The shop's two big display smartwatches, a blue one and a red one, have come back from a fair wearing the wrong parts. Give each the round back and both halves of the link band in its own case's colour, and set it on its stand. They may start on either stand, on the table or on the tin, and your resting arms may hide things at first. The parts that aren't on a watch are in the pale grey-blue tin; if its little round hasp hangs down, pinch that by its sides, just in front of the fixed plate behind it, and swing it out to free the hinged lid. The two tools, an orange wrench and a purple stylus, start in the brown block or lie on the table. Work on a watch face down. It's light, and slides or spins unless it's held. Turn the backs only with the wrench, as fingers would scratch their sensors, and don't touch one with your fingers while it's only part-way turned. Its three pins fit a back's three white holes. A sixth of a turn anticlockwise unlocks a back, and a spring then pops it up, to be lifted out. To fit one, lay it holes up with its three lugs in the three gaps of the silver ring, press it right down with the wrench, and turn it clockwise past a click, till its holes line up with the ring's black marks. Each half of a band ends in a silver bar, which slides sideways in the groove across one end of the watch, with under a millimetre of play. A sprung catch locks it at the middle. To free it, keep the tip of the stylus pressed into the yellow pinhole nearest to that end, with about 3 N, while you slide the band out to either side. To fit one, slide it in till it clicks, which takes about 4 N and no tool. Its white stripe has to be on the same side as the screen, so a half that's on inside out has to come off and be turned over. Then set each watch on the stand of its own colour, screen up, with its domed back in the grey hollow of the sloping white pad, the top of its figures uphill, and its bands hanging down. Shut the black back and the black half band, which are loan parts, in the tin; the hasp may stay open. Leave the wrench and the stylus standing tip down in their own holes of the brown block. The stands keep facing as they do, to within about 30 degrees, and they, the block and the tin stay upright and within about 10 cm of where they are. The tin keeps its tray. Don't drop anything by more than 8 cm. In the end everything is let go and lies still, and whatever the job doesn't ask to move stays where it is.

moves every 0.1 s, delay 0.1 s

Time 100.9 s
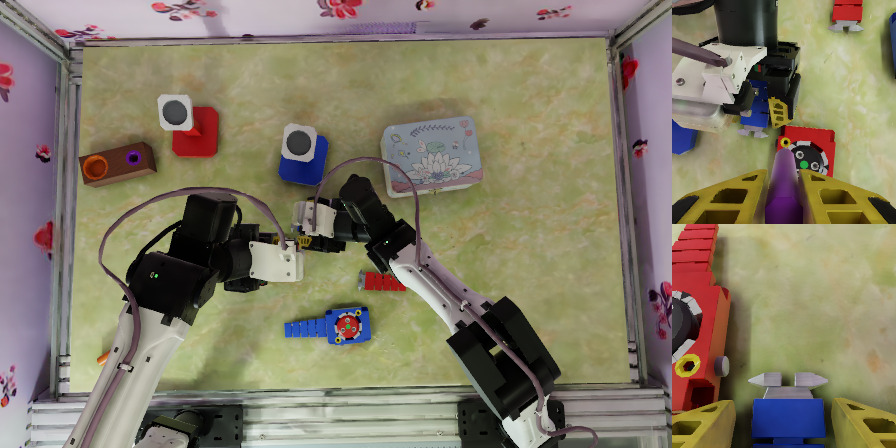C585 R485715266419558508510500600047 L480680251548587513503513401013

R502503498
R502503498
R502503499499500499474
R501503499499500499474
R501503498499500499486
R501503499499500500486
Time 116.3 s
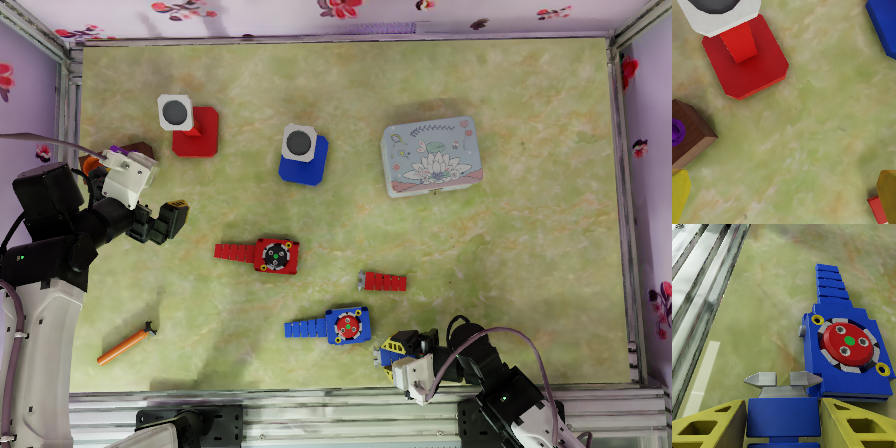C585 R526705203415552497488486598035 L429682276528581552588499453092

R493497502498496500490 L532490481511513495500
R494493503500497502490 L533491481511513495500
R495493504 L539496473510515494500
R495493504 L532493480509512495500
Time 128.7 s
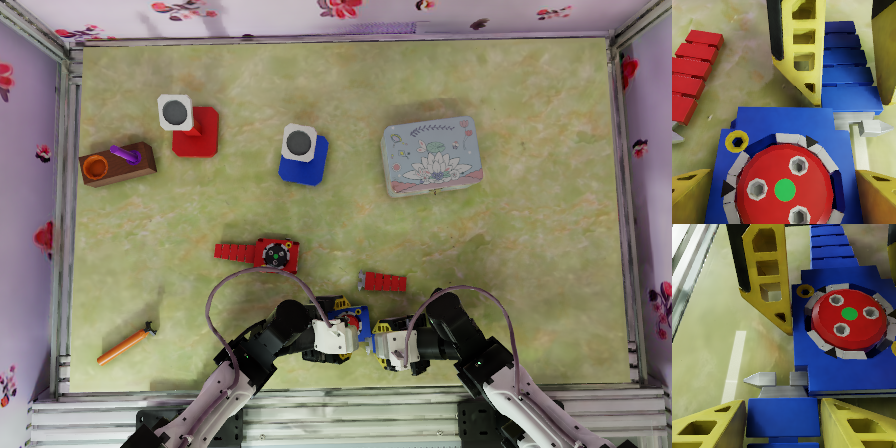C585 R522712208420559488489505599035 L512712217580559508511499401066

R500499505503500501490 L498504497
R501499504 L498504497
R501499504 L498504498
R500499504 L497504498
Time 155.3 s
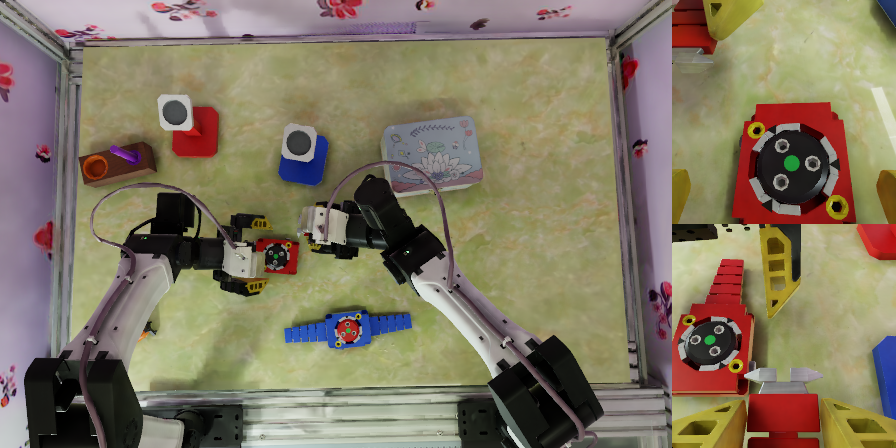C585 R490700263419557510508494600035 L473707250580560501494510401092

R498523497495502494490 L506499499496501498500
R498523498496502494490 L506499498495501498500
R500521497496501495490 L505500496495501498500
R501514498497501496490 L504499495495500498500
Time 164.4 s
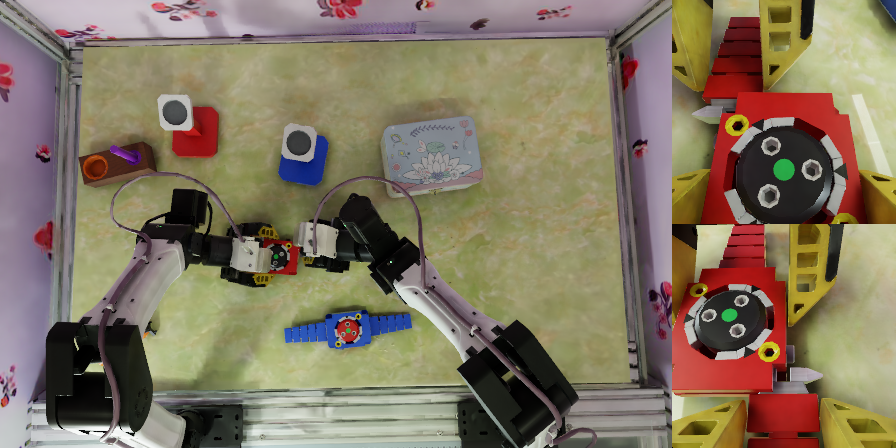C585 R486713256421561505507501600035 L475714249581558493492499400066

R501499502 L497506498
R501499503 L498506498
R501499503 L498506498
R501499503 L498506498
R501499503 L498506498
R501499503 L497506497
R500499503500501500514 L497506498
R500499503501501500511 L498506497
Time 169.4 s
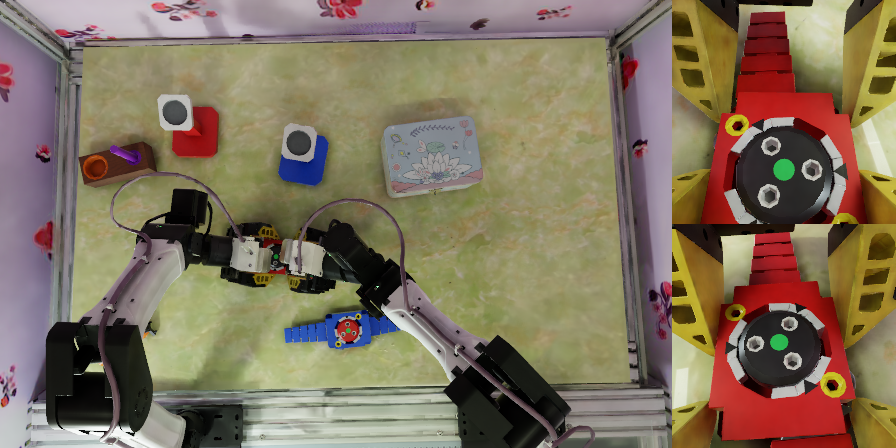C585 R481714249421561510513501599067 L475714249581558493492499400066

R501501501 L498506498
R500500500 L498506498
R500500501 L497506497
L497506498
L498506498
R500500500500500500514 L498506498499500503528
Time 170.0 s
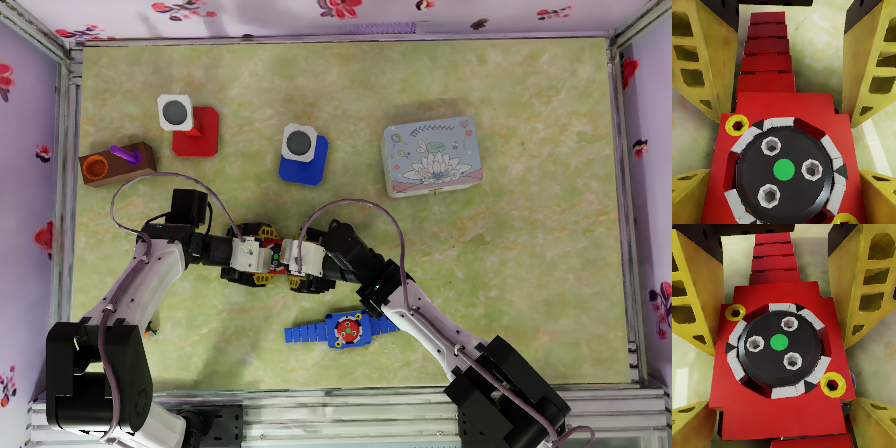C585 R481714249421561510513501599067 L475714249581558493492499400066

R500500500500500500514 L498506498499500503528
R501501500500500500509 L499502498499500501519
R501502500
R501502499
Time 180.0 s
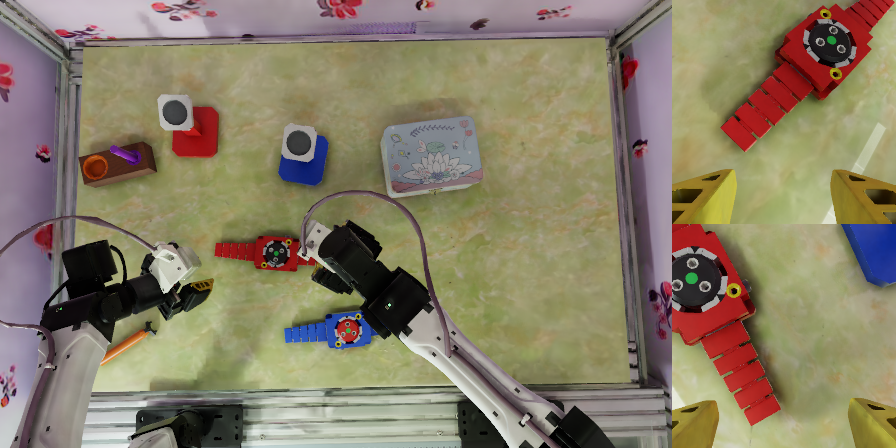C585 R502699254461585534554491584064 L443700243561573531563479425046

R530471518516517514500 L492502481487483500500
R530469521518518516500 L491503480486481499500
R527472515515514514500 L493503481487485499500
R531472516516516514500 L492503481487483499500
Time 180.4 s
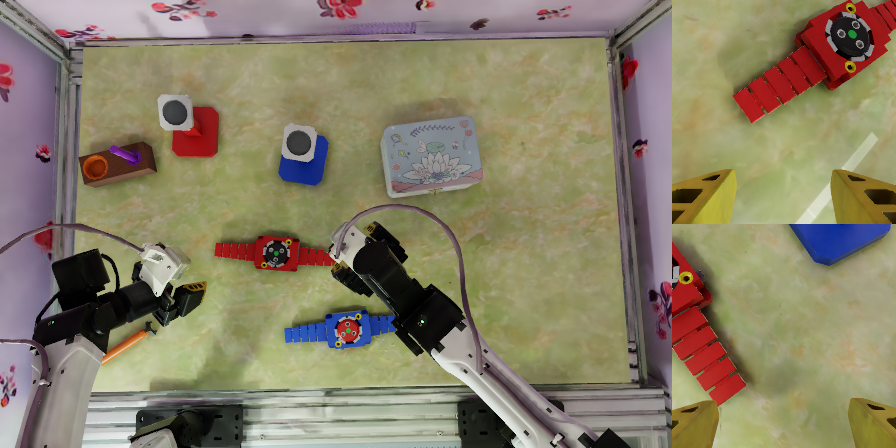C585 R513698256460578548566488574064 L440700240556576534574473439046

R533470518518518516500 L492503480486481499500
R528473514516515513500 L494503481489484499500
R532471516517516514500 L493503481488482499500
R534469518519518516500 L491504480487480498500
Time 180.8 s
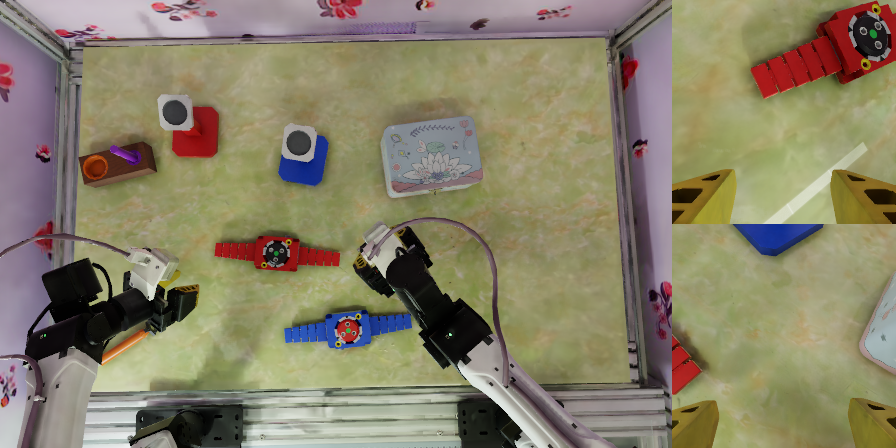C585 R522697258462571560577488563064 L436699238551578536583468454046

R529472513516515514500 L494504481489484499500
R533471514517516514500 L492504480489482499500
R535468516519517515500 L492504479488481499500
R530471512517514513500 L494505481489484499500
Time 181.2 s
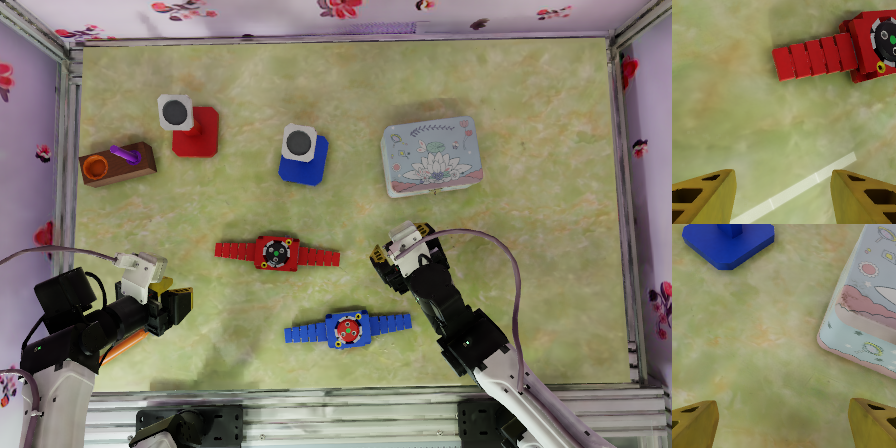C585 R531696260465562571585489551064 L433699235545581538589464471046

R534470513518516514500 L492505480488482499500
R536467513520518515500 L491506479487480498500
R531469511517515513500 L493505481490484499500
R535469511518517514500 L493505480489482499500
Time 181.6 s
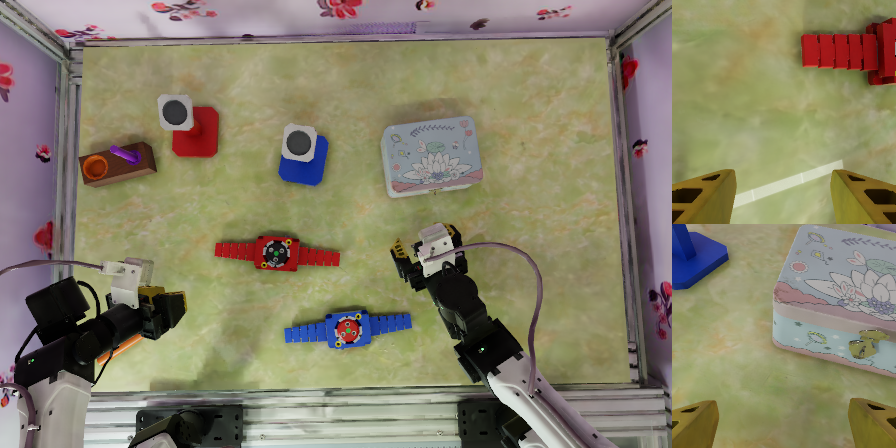C585 R542696262472552580593492537064 L429699233540583538591461490046

R537467512520517515500 L492505480488480499500
R535486508516516512500 L490505478488478498500
R528501505511513508500 L489505479488477498500
R515507504508508506500 L493506481489481499500
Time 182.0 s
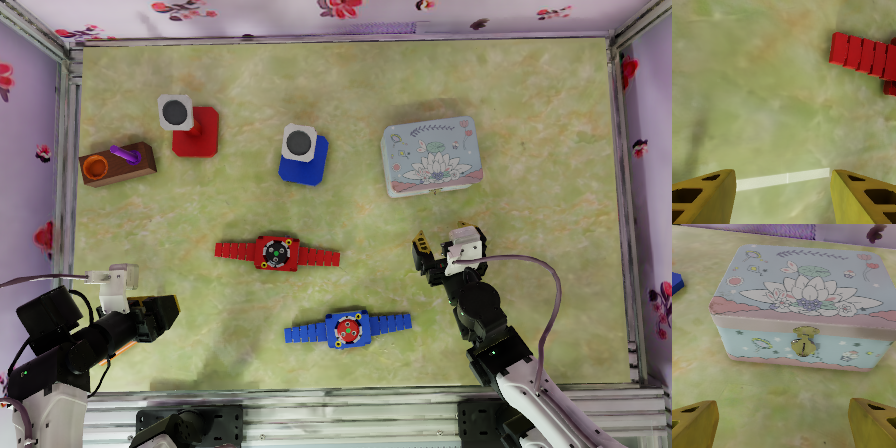C585 R551695265481543588597497523064 L426699230534586539591459511046

R508510510505506504500 L492506481489480499500
R504506519505505504500 L491506480489478498500
R504498518507504504500 L488505478490474498500
R504488515509503504500 L487505477490473498500
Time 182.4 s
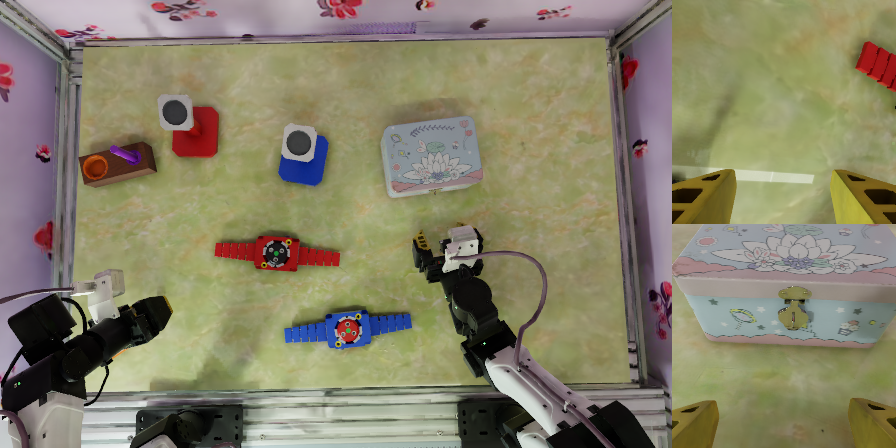C585 R553705266484546587598497519064 L422699227528588538586459531046

R504479511510502505500 L488505477490473498500
R503479509509502504500 L488506478490472498500
R503483506507502503500 L488507478490472498500
R502484505506501503500 L488507477490472498500
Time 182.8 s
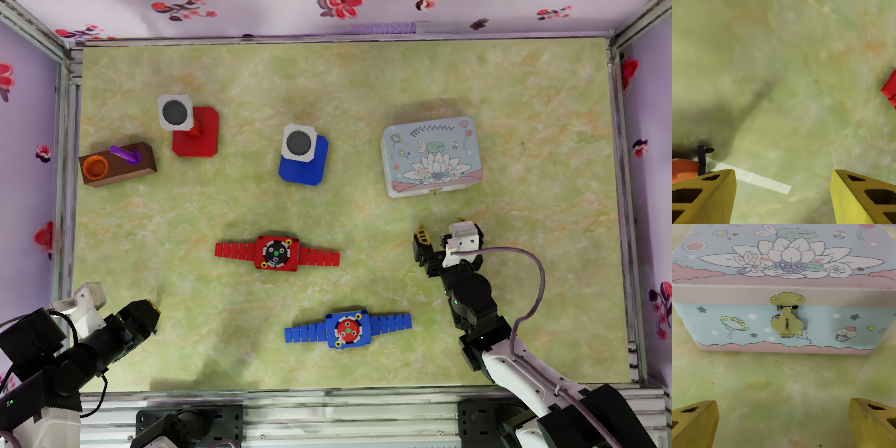C585 R553705268485544589598498518064 L417698223520590539573460555046

R502485505506501503500 L487507477490472498500
R502485505506501503500 L488507477490472498500
R502486504506501503500 L488507478490472499500
R501489503504501502500 L488506478490472499500
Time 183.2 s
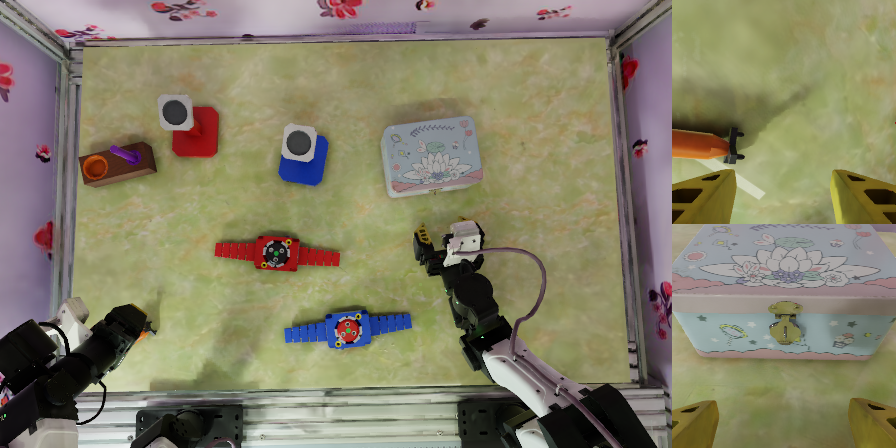C585 R553703269485541590598499517064 L412698219512592537555463575046

R501493501503501501500 L487506478491471499500
R501496500 L486506478492471499500
R501497499 L486505479493471500500
R501498499 L487505479493471500500
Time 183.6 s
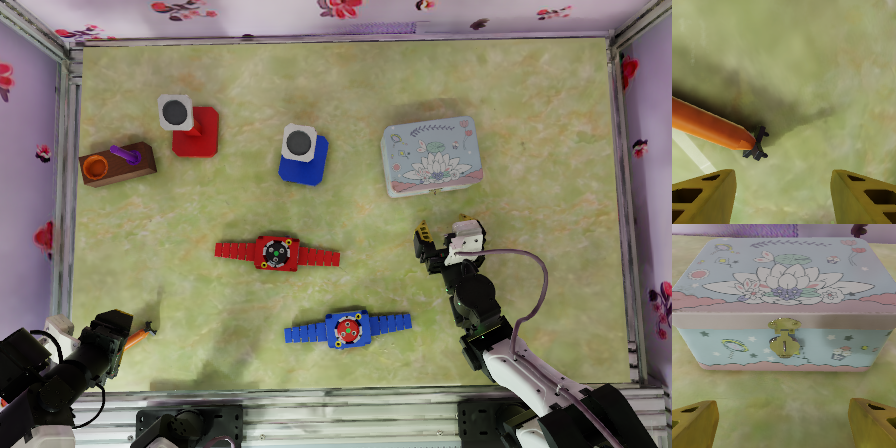C585 R553702269484538591599500517064 L408698215504594534532466589046

R502499499 L487505479494471500500
R501500498 L487505478494470500500
R501501498 L486505478495470500500
R501502498 L487506478495470500500
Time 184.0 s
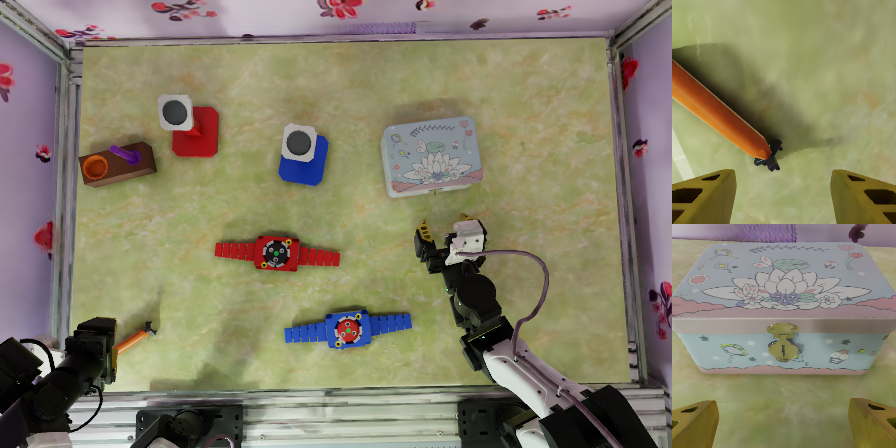C585 R554701270485538591599500516064 L403698212496595531506469595046

R500501498 L487506477495471500500
L487506478494471501500
L487506478495471501500
R500502499 L487505478495470501500
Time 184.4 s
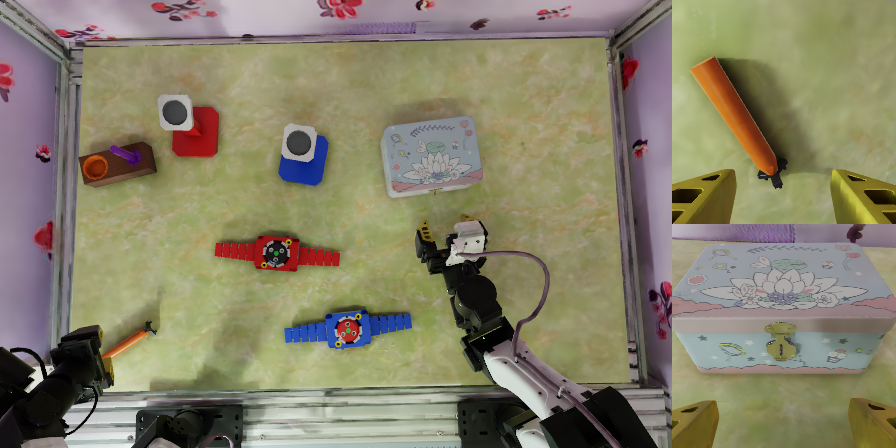C585 R554701269485537592599499516064 L399698208490596527480471594046

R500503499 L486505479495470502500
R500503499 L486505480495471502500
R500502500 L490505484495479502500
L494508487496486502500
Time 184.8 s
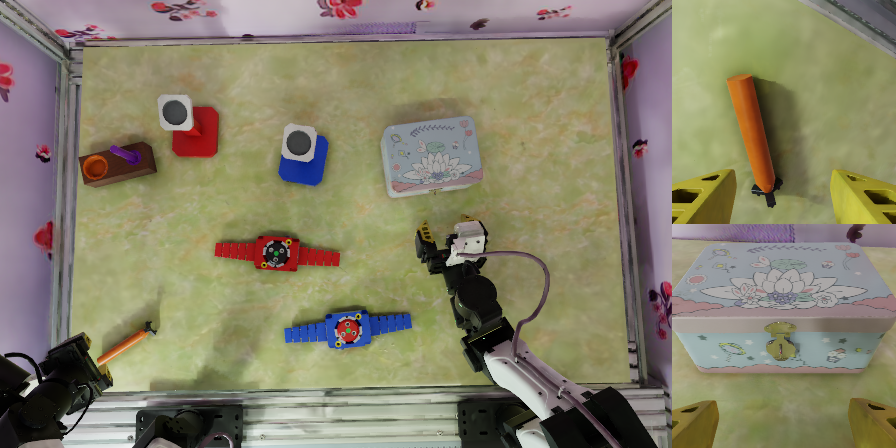C585 R554701269485538592599499516064 L395698204484596522456474586046

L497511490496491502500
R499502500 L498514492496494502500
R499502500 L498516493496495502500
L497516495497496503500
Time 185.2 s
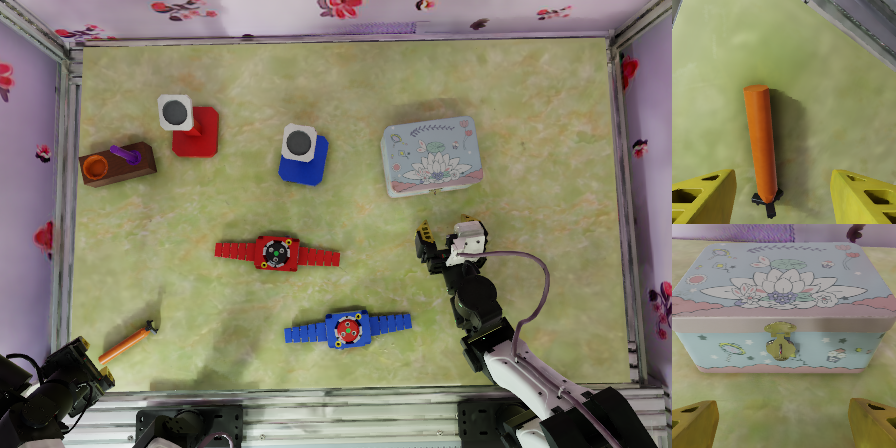C585 R554701269485538592599499516064 L395700202484597518448476582046

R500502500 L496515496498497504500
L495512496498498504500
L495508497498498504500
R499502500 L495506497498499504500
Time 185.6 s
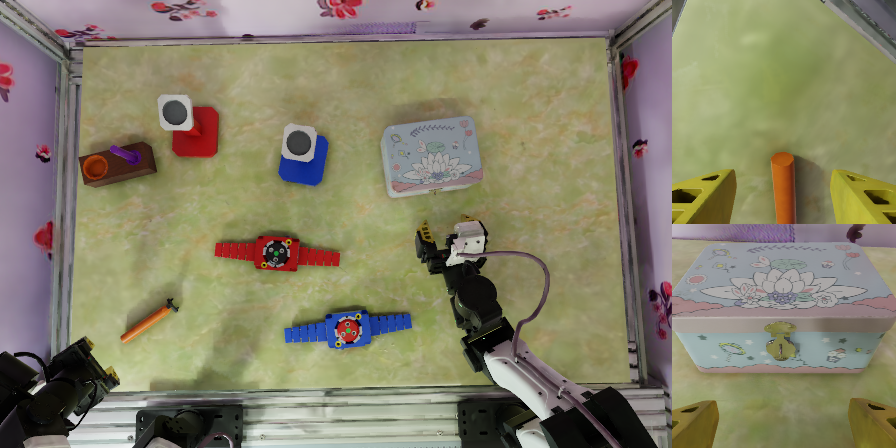C585 R554701269485538592599499516064 L395703202485597518446477581046

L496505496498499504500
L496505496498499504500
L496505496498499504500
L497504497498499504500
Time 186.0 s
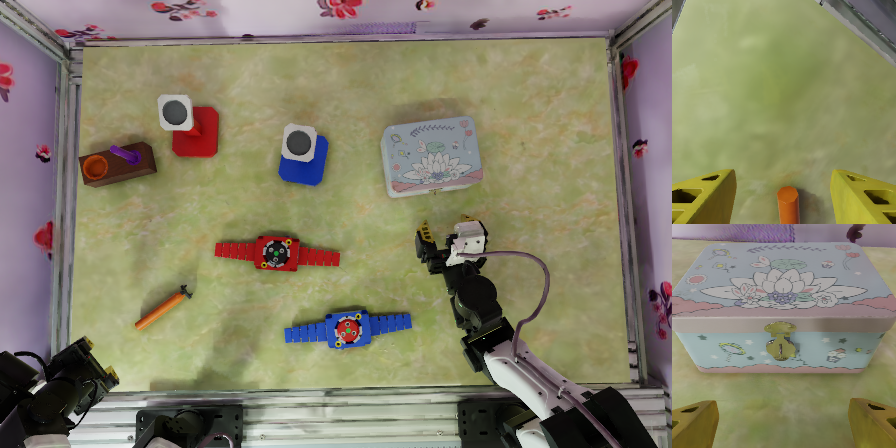C585 R554701269485538592599499516064 L395703201484597517446477581046

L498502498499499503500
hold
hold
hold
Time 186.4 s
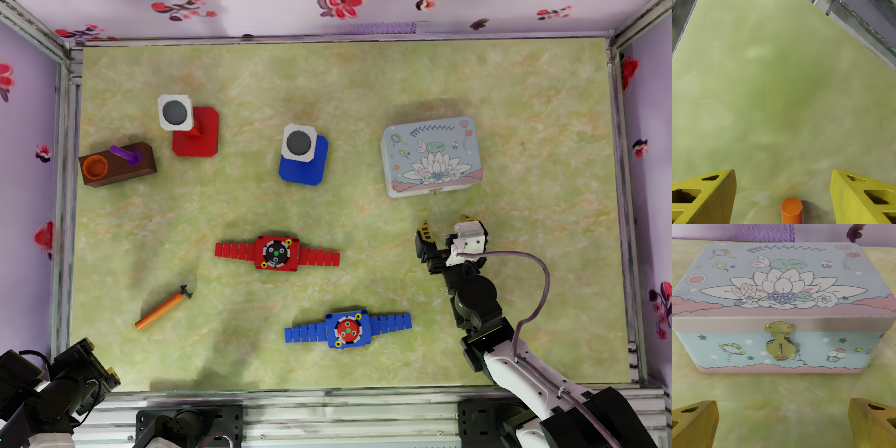C585 R554701269485538591599499516064 L394705201481597515446477581046

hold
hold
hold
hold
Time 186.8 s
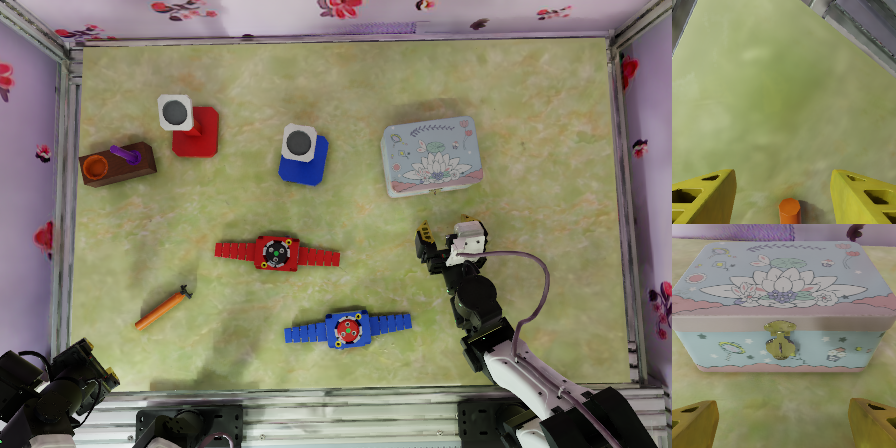C585 R554701269485538591599499516064 L394704201480597515446476581046

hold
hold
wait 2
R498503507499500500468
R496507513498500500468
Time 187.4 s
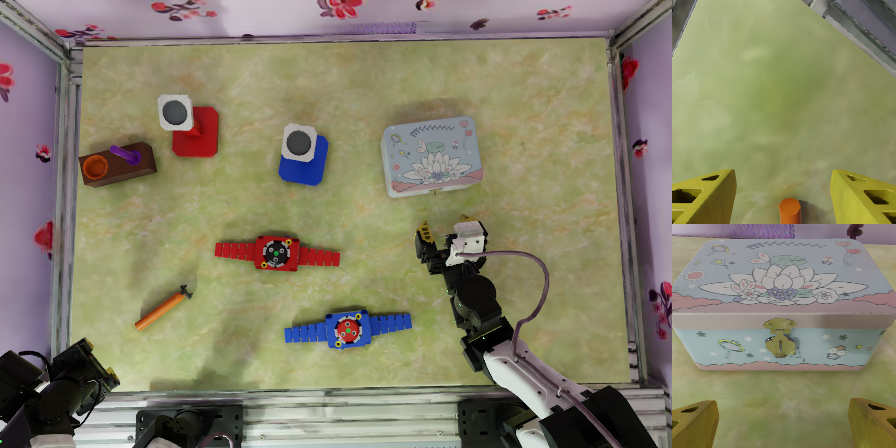C585 R554701269486538591599499516057 L394704201480597515446476581046

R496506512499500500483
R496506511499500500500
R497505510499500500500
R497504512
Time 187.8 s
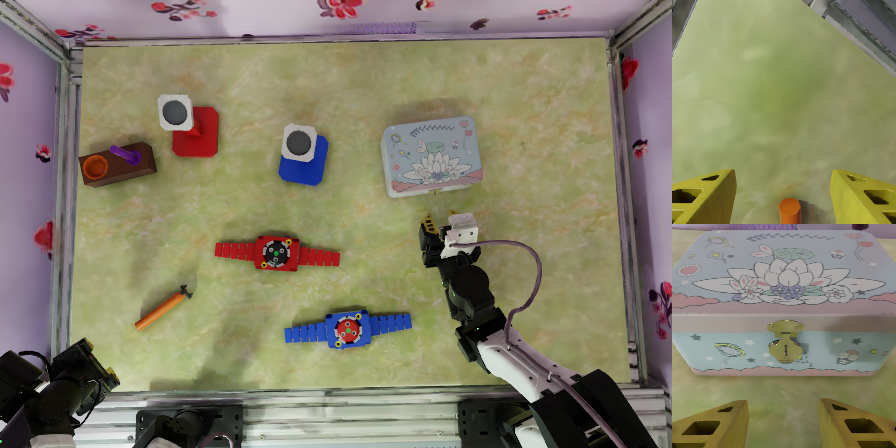C585 R552704273486540590599499516033 L394704201480597515446476581046

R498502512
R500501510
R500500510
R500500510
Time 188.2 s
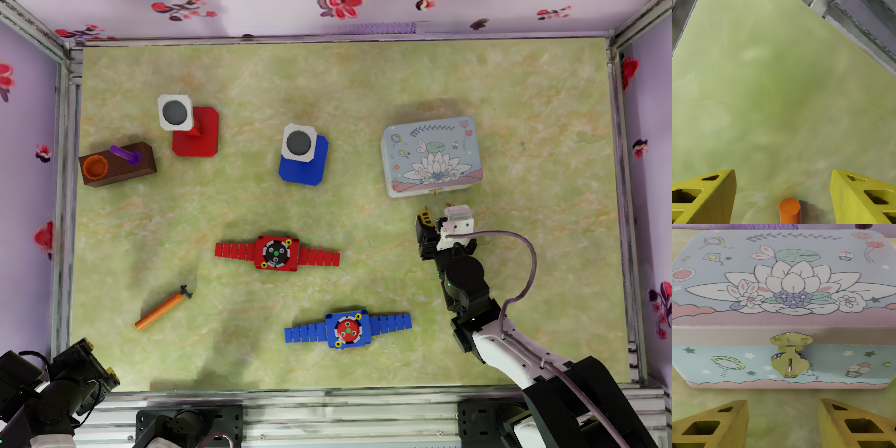C585 R551705276486540590599499515033 L394704201480597515446476581046

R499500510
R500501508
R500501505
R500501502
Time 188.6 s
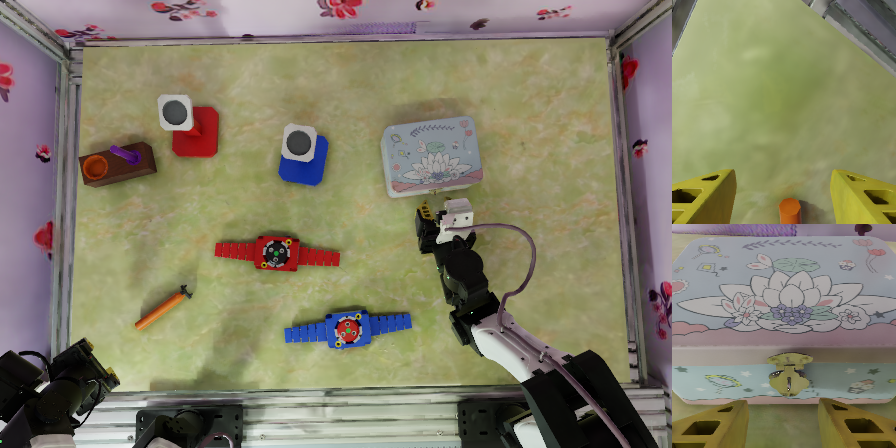C585 R551705279487540591599499515033 L394704201480597515446476581046

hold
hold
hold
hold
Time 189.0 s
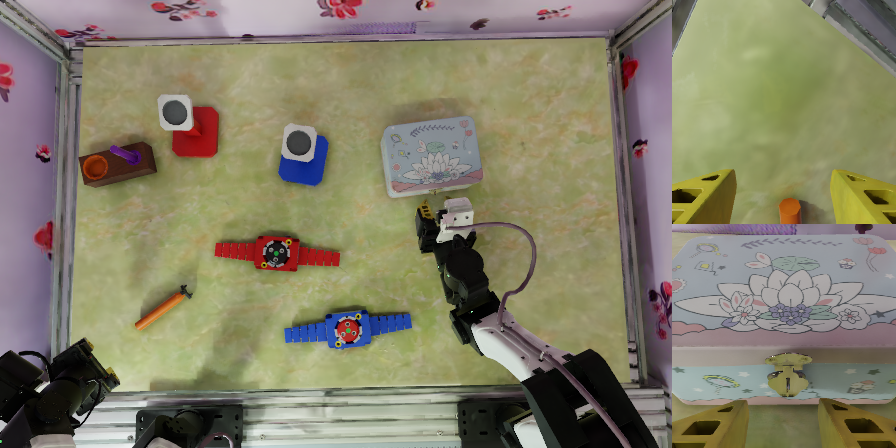C585 R551705279487540590599499515033 L394704201480597515446476581046

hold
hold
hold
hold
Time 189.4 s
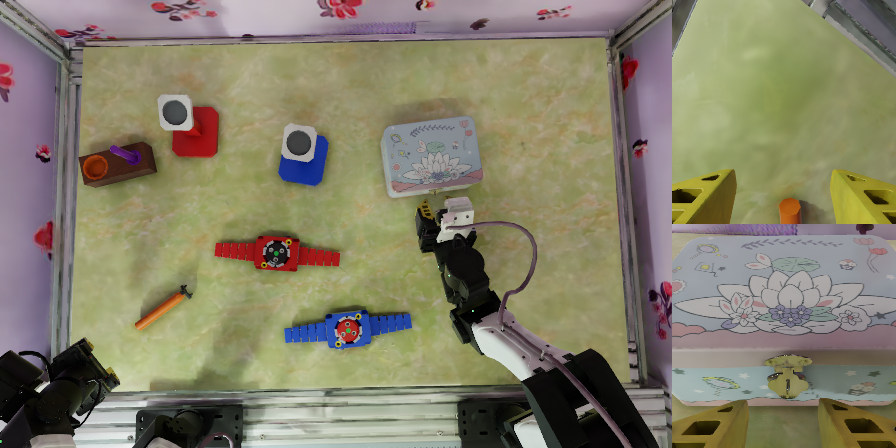C585 R551705279486540590599500515033 L394704201480597515446476581046

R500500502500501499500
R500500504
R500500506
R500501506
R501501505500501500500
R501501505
